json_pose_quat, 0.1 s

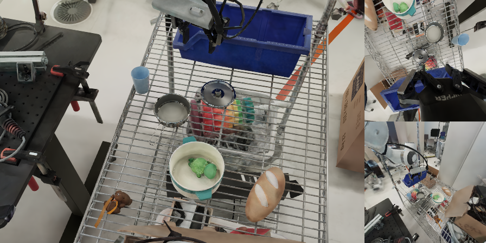R 644 243 152, 3 -4 -100, -97 23 -4, 65. Camera 796 -420 823, -16 53 -83, 96 28 0
{"arm": {"position": [0.644, 0.243, 0.152], "rotation": [0.003, 0.619, -0.785, 0.026], "gripper": 0.065}}

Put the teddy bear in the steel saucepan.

{"arm": {"position": [0.620, 0.201, 0.154], "rotation": [0.006, 0.620, -0.784, 0.024], "gripper": 0.064}}
